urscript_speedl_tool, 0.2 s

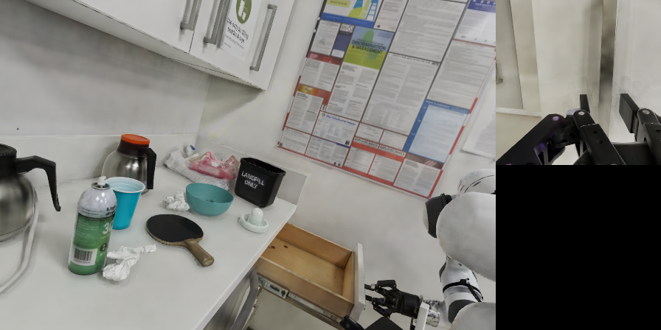R 598 525 847, -90 20 39, -19 -98 8, 36. Camera 407, 7 22 97, 96 -28 0

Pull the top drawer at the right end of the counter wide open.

speedl(in_tool([0.000, -0.001, -0.014, 0.00, 0.00, 0.00]), a=5)
rq_move(141)
